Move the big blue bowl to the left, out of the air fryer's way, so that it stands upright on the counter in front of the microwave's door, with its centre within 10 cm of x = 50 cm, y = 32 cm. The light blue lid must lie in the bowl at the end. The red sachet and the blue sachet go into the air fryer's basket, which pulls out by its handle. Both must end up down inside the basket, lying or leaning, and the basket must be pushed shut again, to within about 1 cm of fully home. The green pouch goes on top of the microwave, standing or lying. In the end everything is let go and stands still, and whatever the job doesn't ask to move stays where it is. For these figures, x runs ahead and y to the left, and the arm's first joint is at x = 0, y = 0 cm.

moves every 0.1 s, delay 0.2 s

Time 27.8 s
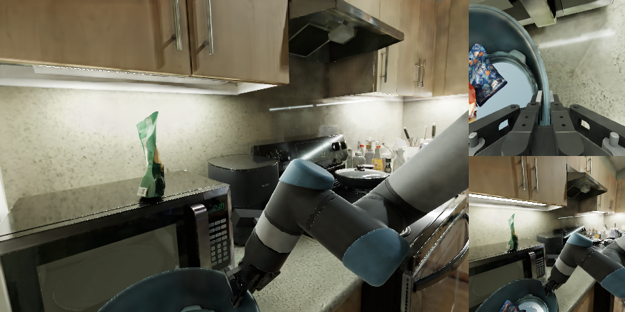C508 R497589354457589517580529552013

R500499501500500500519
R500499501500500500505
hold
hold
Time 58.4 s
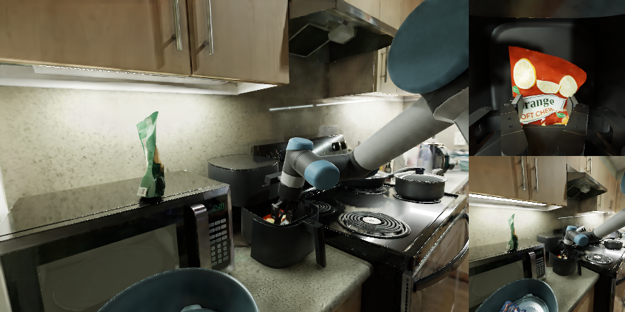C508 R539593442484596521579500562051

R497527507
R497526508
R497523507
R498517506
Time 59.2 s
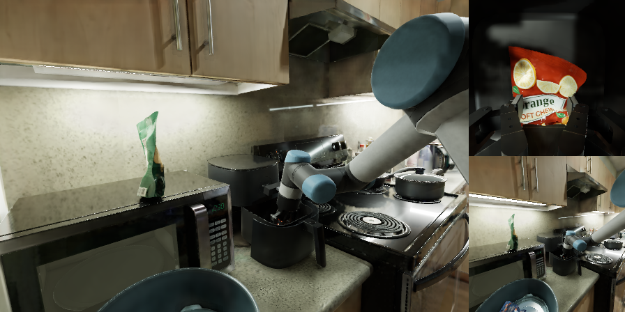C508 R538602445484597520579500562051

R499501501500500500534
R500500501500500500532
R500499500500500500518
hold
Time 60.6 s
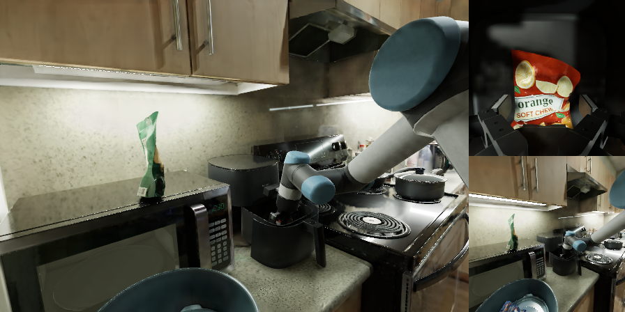C508 R538602445484597521579500562085

R506423485
R502418480500498499500
R498416475499496498500
R490423461499492497500
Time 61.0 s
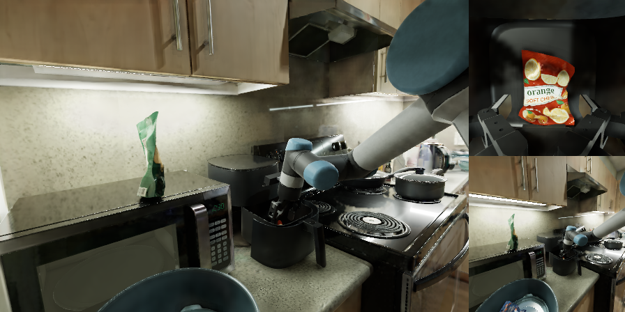C508 R539587441484597520579500562085

R484431449499488495500
R479438439499485494500
R476443432499483494500
R475447428499482493500
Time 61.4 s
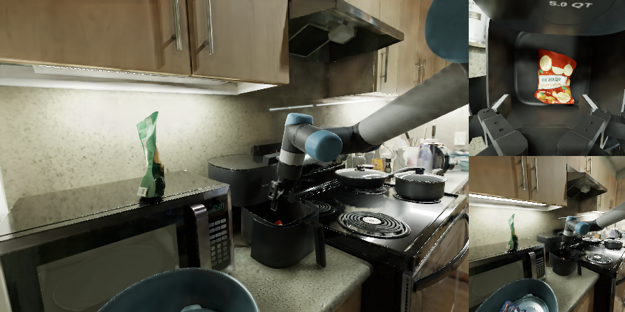C508 R537569432486597518574498567085

R481461444499486495500
R481462443499486495500
R481462442499486495500
R478458436499484494500
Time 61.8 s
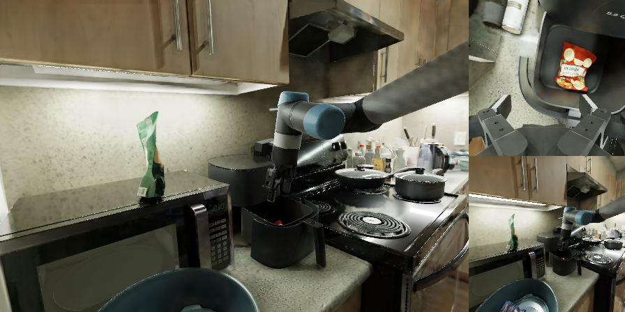C508 R531557416488598516564495577085

R476454431499483493500
R475452428499482493500
R475450427499482493500
R481461445499486495500
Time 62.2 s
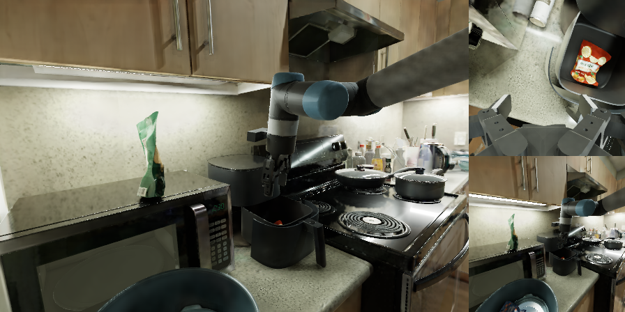C508 R526547401491599513553493584085

R481461444499486495500
R480460443499486494500
R478456437499484494500
R482464450499487495500
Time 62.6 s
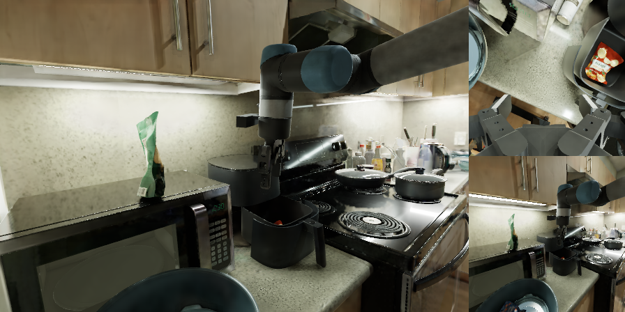C508 R521537386494599511542492590085

R487474465500491497500
R492484480500495498500
R496492491
R498496496
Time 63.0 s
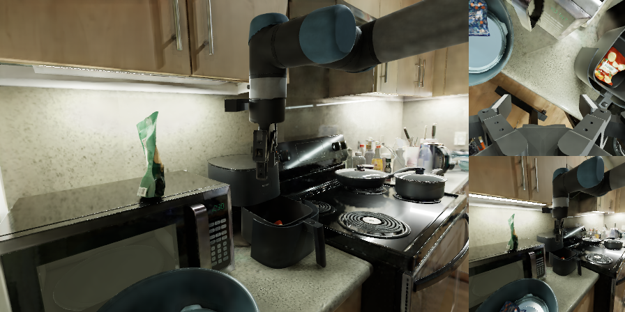C508 R517529375497599510533491594085

R498498499
hold
hold
hold
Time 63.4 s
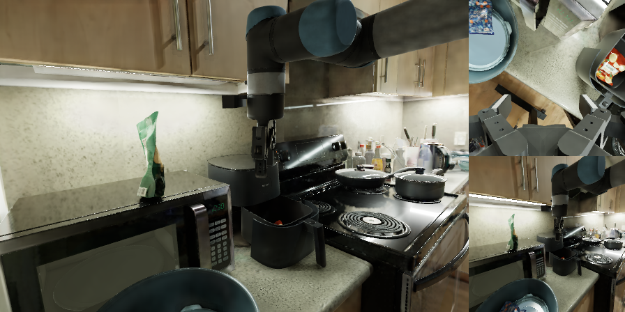C508 R516528373498599510532491594085

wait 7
R487510498
R452537488
R405575468
R411571469
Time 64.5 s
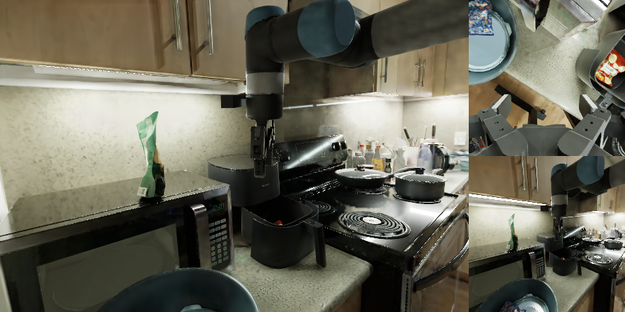C508 R514529374498599510532491594085

R381603443
R409581451
R394605425
R421582438
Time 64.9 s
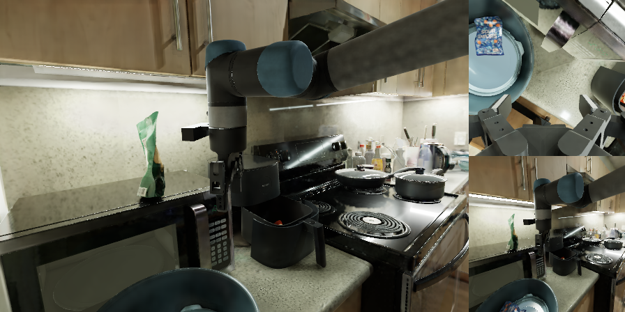C508 R489548365497599510532491594085

R417594421
R441570438
R451563442
R468543459
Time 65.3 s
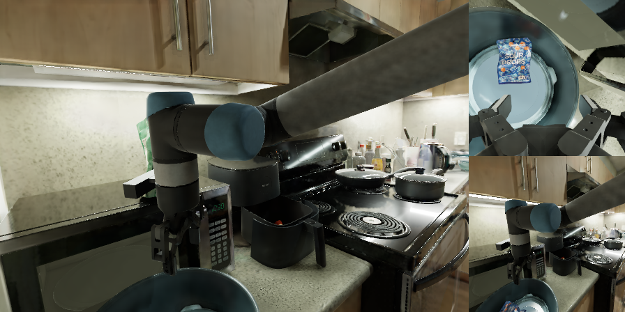C508 R469570349497599510532491594085

R481528473
R490516484
R495508491
R498504495
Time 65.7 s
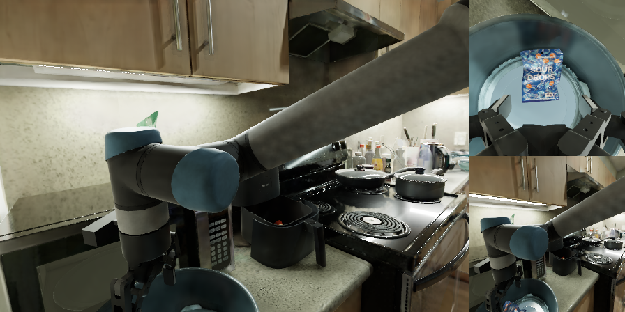C508 R461579340497599510532491594085

R499502497
R500501498
hold
hold
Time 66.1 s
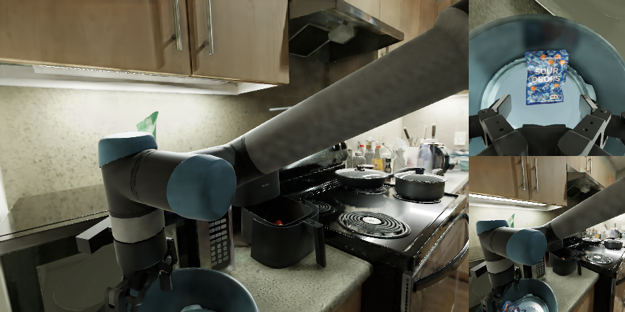C508 R460580339498599510532491594085

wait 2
R501506502499500500500
R501512503497500501500
R501517504496500501500
R501521505495500502500
R501523505495500502500
R501524505495500502500
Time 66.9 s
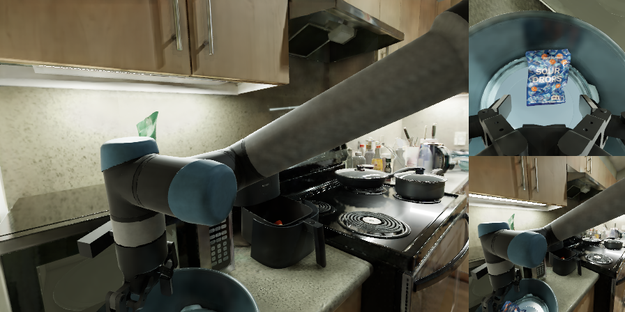C508 R461583339497600508532493595085

R502524505495500502500
R501524505496501501500
R501524504497501501500
R500524504
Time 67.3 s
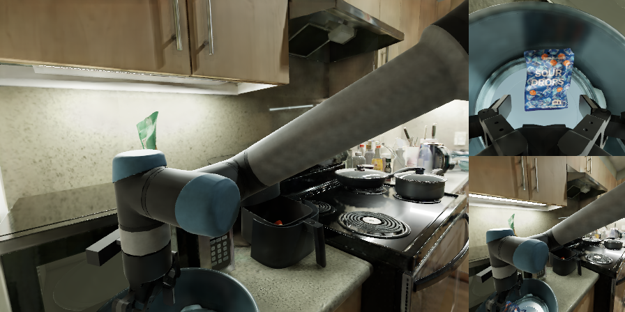C508 R461589340496600504532497595085

R499525503
R499525503
R499525502
R499524502
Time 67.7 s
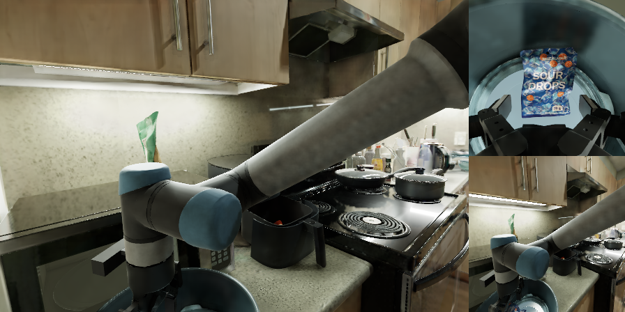C508 R461595341495600503532499595085

R500518502
R500513502
R500507502
R500504502
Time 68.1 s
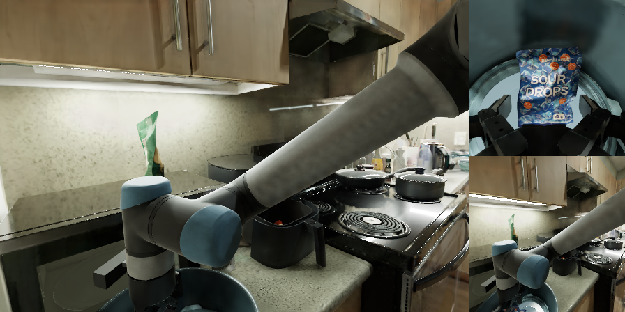C508 R461600341495600503532499595085

R500502502
R500501502
R500501502499500500460
R500500501499500500460
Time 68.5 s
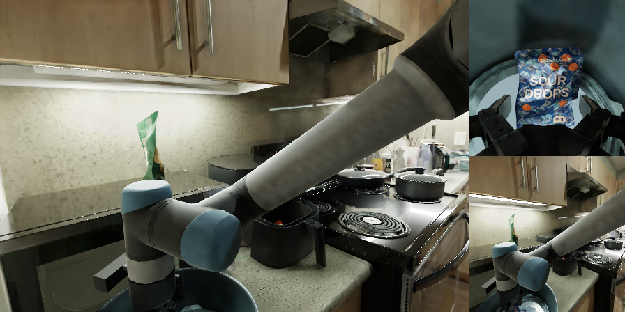C508 R461601341495600503532499595085

R500500501499500500460
hold
R500499500500500500460
R500499500500500500460
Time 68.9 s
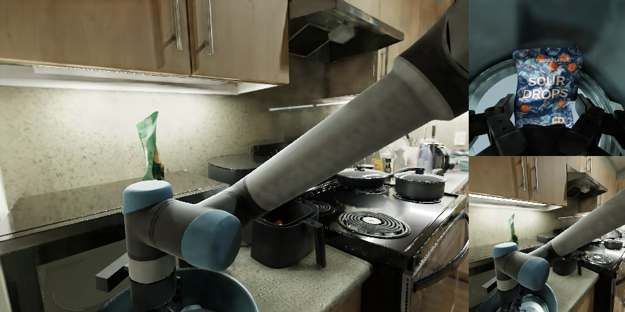C508 R461601341495600502532500595068

R500499499500500500460
R500499499500500500460
hold
hold
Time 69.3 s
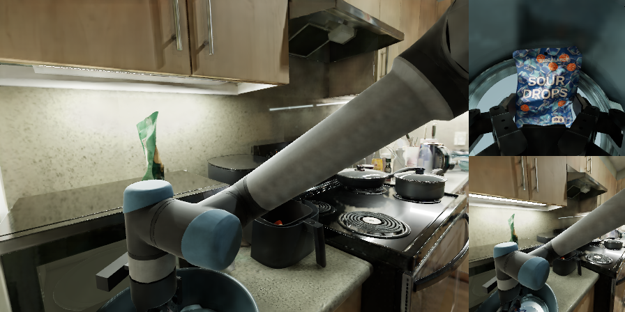C508 R461601341495600502532500595068

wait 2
R500475500
R501452499
R510432503501503501490
R519419507502505502490
R536421514503511504490
R551426521504516506490
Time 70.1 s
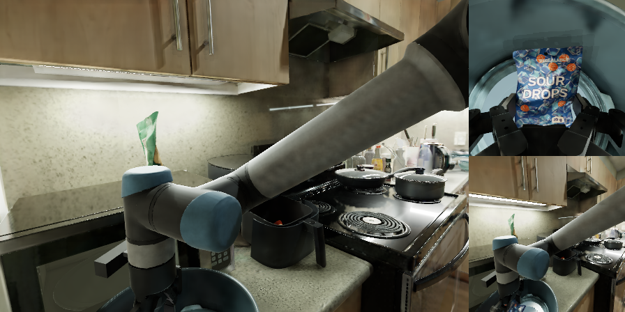C508 R462590341495600502533500594068

R544447518503514505490
R552453521504517505490
R557455523504519506490
R565453527505521506490
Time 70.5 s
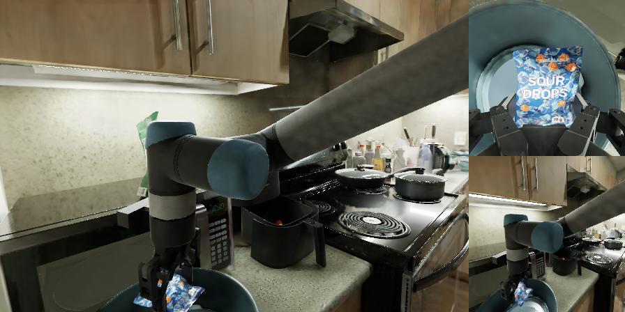C508 R472574345492600505544499590068

R571449529505523507490
R556461523504518506490
R558460524504519506490
R560458524504520506490
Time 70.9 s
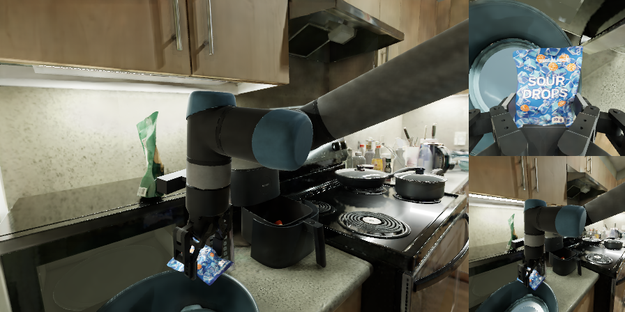C508 R488562351488599510559499581068

R566454527505522507490
R572450529505524507490
R557461523504518506490
R540473516503513504490
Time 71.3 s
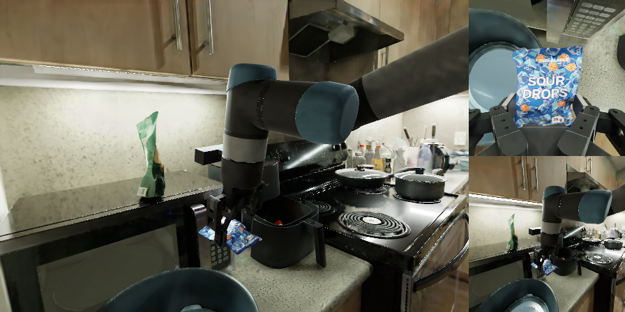C508 R502552357485598516571499570068

R524485509502507502490
R512493504501504501490
R506497502
R503499501
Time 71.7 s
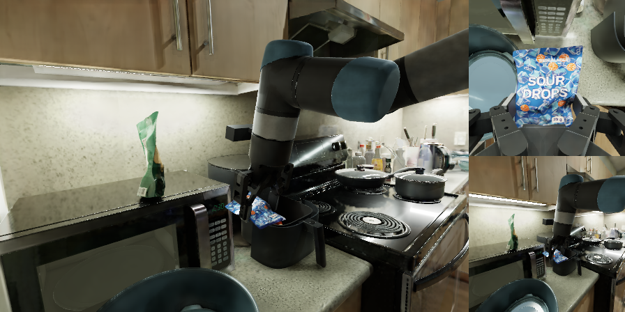C508 R511546361484597520578500562068

hold
hold
hold
hold
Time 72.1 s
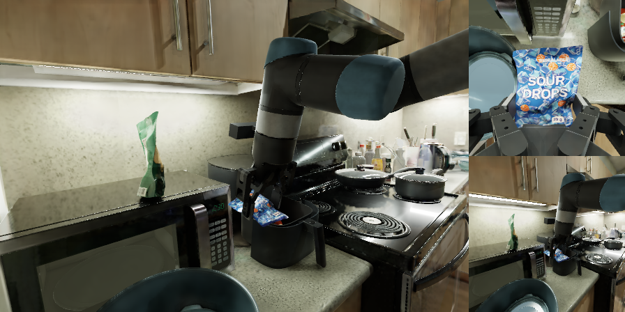C508 R512545361484597520579500561068

hold
R500503517
R506511561
R520525621
R520523613
R542536656
R537530622
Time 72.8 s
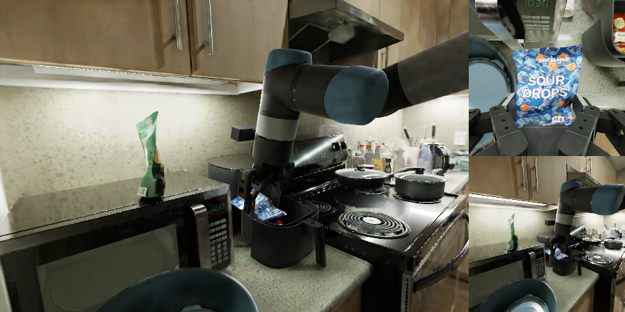C508 R514549377484597520579500561068

R561542649
R551533614
R567541624
R553531591
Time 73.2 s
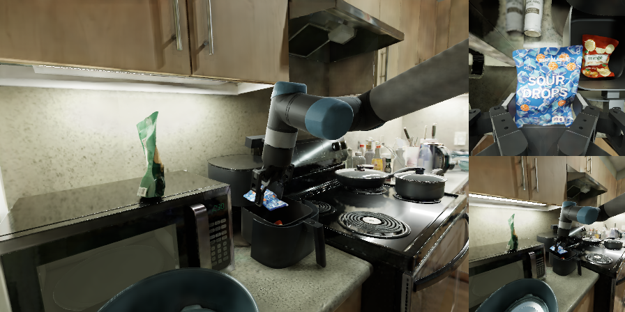C508 R525557410484597520579500561068

R551529579
R535520553
R523513534
R512507520
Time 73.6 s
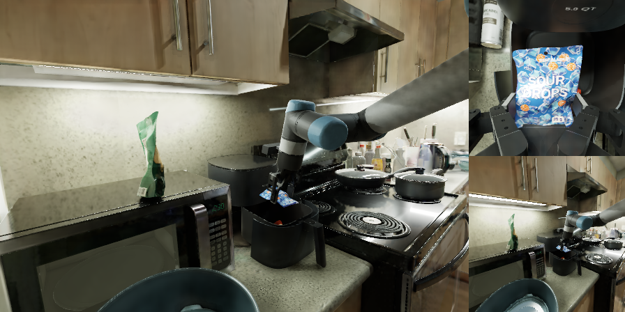C508 R539565431484597520579500561068

R506503511
R502501506
R500500503
hold
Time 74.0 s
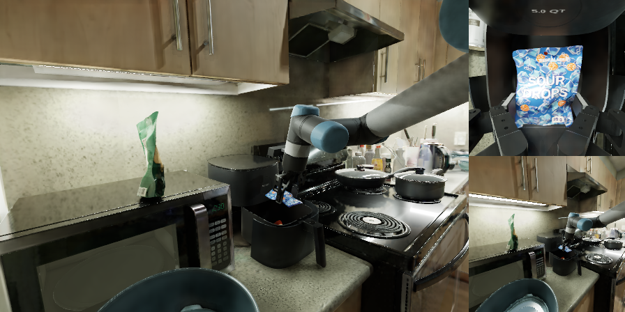C508 R542567436484597520579500561068

hold
hold
hold
hold
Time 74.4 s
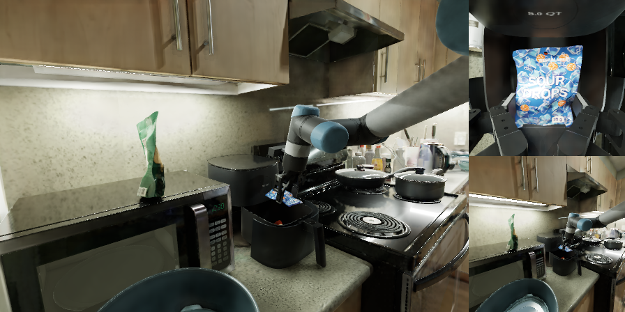C508 R542567436484597520579500562068

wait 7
R500506501
R499512502
R498518503
R498522504
R497525504
R497526505
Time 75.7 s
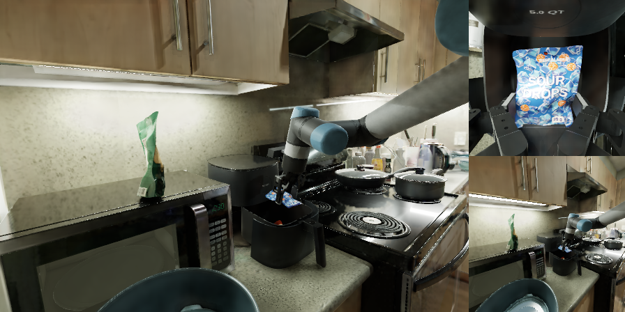C508 R541569437484597521579500562068

R497527505
R497527504
R498528503
R499528501
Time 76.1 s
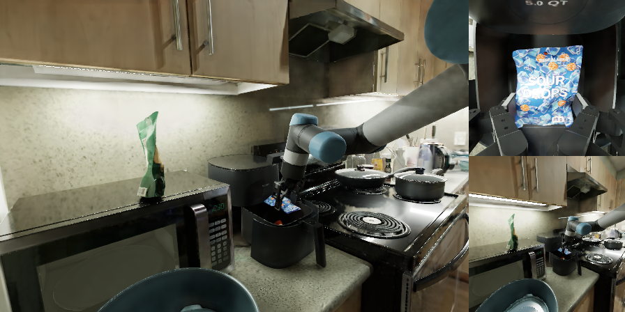C508 R541574438484596521579500562068

R499528501
R499529500
R499529500
R499529500
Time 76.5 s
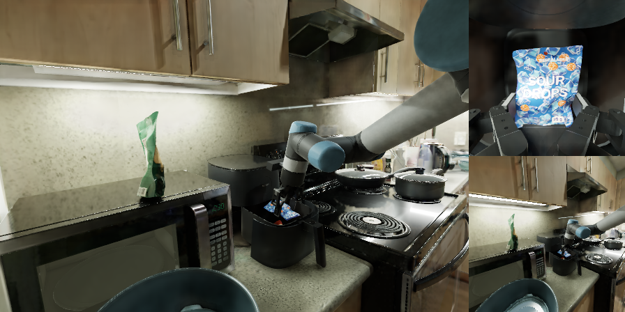C508 R540580438484596521579500562068

R499528500
R498528500
R497528500
R496528500
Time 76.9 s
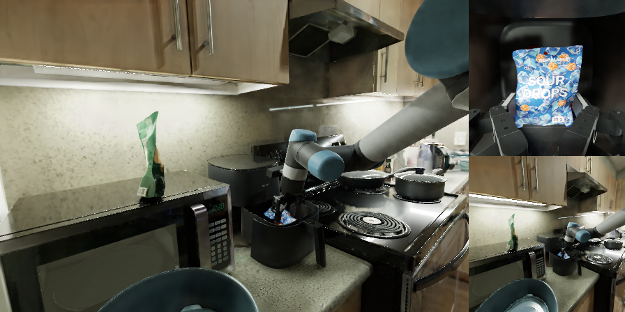C508 R540586438484596521579500562068

R496528500
R496528500
R496528500
R497522500
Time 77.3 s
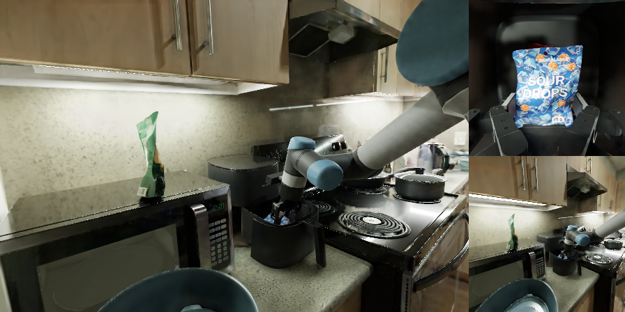C508 R539592438484596521579500562068

R498517500
R499511500500500500517
R500508500500500500517
R500506500500500500517
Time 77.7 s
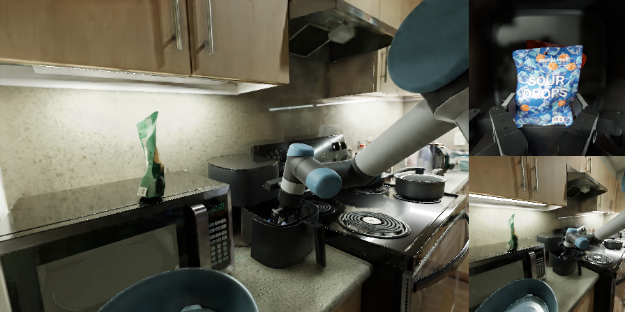C508 R539596438484596521579500562068

R500505500499500500517
R500504500499500500517
R500502500
hold
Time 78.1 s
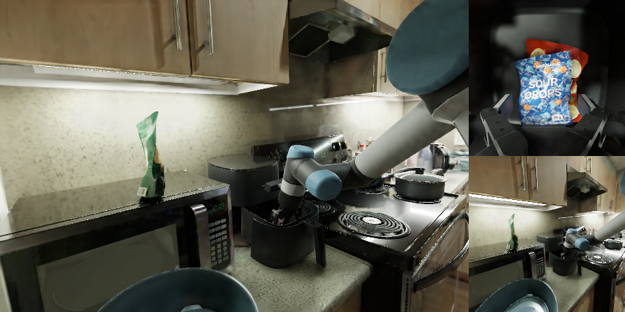C508 R539597438484597521579500562084

hold
hold
R500498501
hold
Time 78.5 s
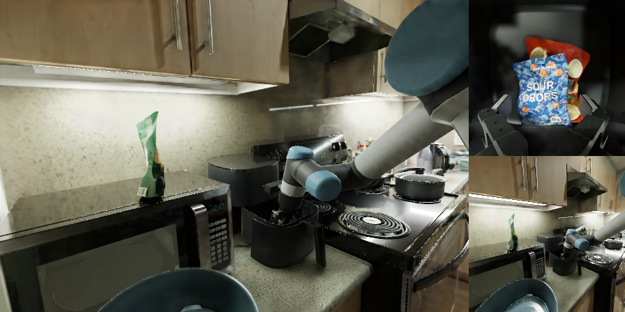C508 R539598438484597520579501562084

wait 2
R504476501
R508453500
R510432498502500501500
R510417496503500501500
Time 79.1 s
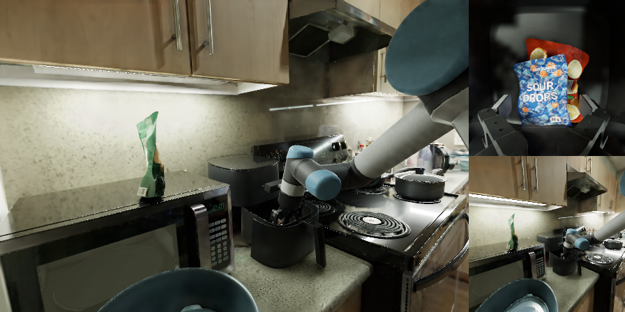C508 R539595438484597520579501562084

R519417483508500506500
R527421470513500510500
R537429457519500515500
R531449463516500513500
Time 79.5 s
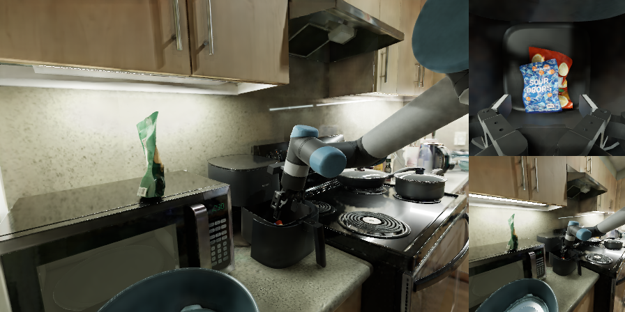C508 R542576436481595523579500561084

R535454458519500514500
R538456454520500515500
R543453448523500517500
R534463457518500514500
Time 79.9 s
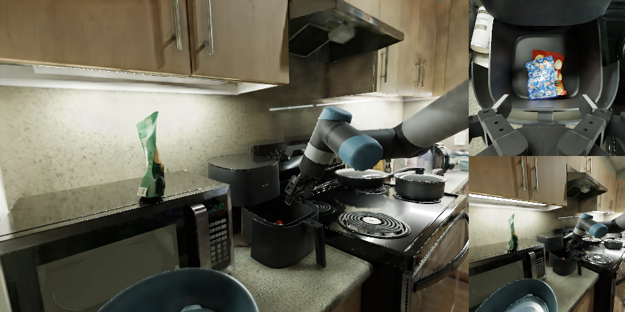C508 R550563426470588537579501561084

R524474469513500510500
R513485481508500506500
R507493490504500503500
R503497495
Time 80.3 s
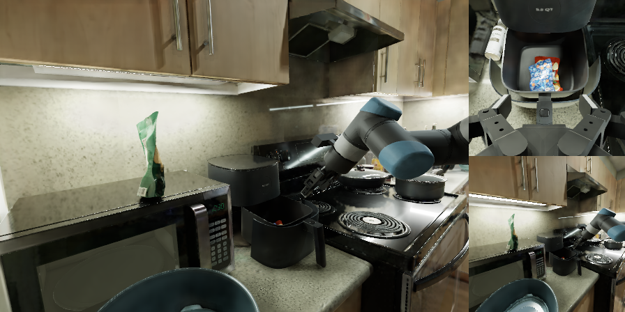C508 R558555417461578549579501561084

R502499497
hold
hold
hold
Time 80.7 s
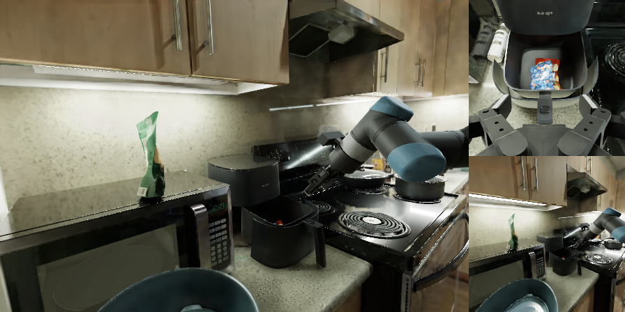C508 R559554416460576551579501561084

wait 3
R500503501
R503512502501500501500
R506525502502500502500
R511539501504500503500
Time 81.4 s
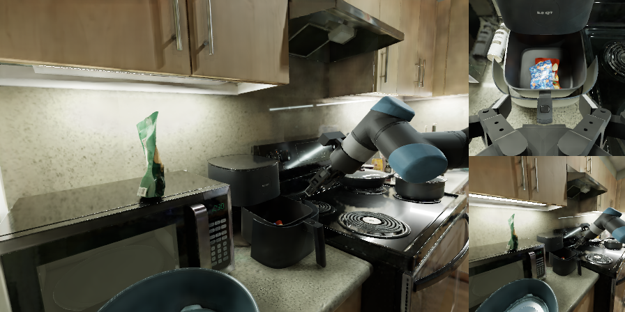C508 R559554416460576551579500561084

R516552497505500505500
R519561492506500506500
R521564484507500507500
R521563477508500507500
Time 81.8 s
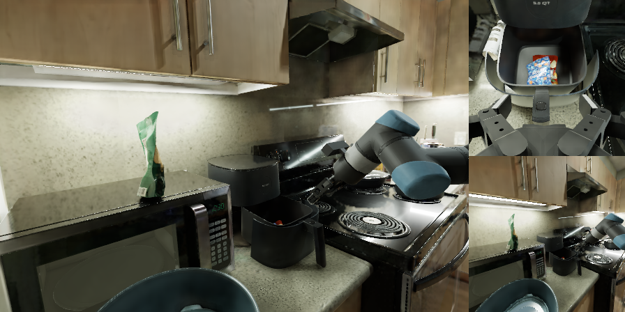C508 R562564416458573553579501561084

R520558470508500507500
R517550466508500506500
R514540465508500505500
R510530468507500505500
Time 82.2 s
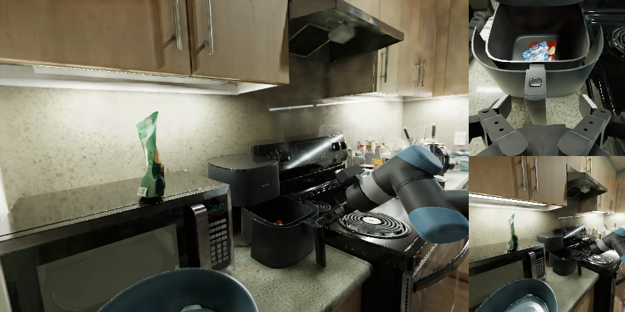C508 R567579410454567558579501561084

R507520474505500503500
R504513482503500502500
R502507489
R501504494
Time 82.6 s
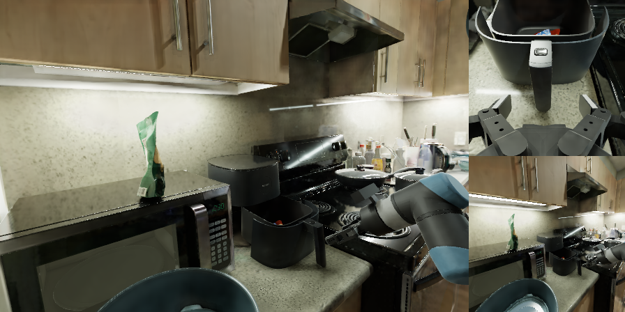C508 R569585403452562562579500561084

R500502497
hold
hold
hold
